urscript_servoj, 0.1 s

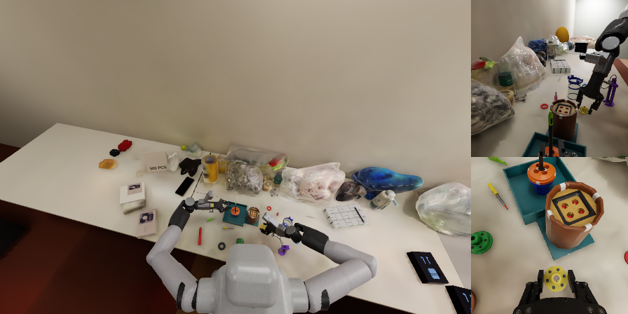R joints 66 70 -105 -114 64 20 0, 383 -138 58, 40 51 -76, 79 -61 1, 37. L joints -46 44 61 -65 -50 -10 -64, 487 93 154, 12 -95 -27, -99 -12 1, 20. Camera -42 72 1269, 65 -1 -76, 0 -100 2
servoj([1.1596, 1.2222, -1.8254, -1.9846, 1.1208, 0.3436, -0.0007]) # right
rq_move(120) # right
servoj([-0.7942, 0.7683, 1.0720, -1.1301, -0.8736, -0.1756, -1.1203]) # left
rq_move(183) # left

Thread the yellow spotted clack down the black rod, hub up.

servoj([1.1775, 1.2294, -1.8109, -2.0173, 1.1564, 0.3971, -0.0281]) # right
rq_move(137) # right
servoj([-0.7534, 0.7973, 1.0705, -1.1619, -0.8761, -0.2048, -1.0658]) # left
rq_move(181) # left
